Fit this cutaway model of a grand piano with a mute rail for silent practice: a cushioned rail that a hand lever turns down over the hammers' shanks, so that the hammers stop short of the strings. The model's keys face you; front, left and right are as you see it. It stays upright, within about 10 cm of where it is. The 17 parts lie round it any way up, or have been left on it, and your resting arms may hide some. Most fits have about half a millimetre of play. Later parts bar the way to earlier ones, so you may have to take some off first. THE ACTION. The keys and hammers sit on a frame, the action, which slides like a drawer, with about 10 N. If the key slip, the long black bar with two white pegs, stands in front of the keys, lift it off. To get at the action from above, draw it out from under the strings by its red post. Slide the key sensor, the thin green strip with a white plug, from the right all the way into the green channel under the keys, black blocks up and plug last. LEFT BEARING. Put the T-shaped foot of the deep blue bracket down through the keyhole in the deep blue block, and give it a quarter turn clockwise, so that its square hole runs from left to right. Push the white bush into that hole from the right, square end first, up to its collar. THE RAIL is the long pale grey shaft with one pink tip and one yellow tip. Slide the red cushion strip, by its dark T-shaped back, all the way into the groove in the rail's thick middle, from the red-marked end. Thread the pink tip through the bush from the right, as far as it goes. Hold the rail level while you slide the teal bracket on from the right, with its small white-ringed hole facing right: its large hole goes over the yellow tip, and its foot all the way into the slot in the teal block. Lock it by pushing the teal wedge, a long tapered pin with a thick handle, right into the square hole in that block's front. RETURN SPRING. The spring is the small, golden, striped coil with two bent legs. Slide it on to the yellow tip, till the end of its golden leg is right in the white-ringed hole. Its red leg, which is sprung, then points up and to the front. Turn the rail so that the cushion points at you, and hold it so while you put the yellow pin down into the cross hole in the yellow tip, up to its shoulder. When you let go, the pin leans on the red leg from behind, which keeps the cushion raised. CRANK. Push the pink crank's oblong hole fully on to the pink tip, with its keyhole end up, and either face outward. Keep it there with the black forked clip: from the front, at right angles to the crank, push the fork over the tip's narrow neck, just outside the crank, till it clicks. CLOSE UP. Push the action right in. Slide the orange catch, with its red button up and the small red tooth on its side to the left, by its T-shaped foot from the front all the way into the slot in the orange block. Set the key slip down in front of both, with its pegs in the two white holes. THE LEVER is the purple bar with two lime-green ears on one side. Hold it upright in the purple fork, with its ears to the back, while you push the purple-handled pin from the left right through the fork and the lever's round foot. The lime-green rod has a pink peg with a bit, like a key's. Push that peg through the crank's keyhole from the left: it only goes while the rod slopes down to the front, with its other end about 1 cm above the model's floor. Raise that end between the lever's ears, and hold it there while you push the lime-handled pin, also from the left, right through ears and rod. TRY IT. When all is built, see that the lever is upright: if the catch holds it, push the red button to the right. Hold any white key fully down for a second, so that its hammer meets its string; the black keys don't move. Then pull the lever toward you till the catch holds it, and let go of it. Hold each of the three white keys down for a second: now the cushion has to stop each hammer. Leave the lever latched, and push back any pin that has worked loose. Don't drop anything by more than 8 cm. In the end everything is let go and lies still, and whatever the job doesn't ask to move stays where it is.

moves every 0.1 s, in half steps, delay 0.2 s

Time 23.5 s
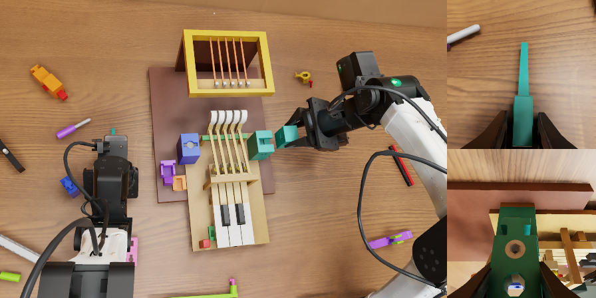C569 R580688314451587497513504401035 L491715304495571570600501507047

R542526537569448473490 L500464482
R542522537570446467490 L502428464504502502500
R545518533568446461490 L486388480492514517500
R549514535569448457490 L472380499475526530500
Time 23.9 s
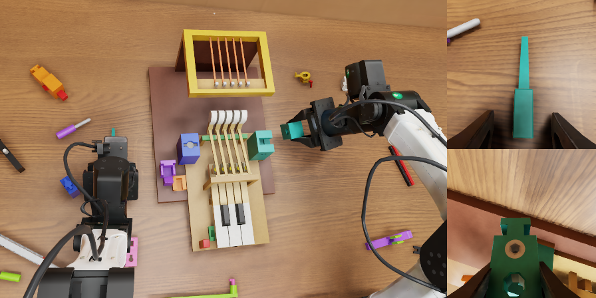C569 R585694320455588514531530410035 L491713302495573568600501507047

R551508531567450453490 L458390514464542538500
R553502532568452449490 L454392519464554540500
R553496528566454445490 L454426499458564538500
R556492524565456440490 L457458487453572531500
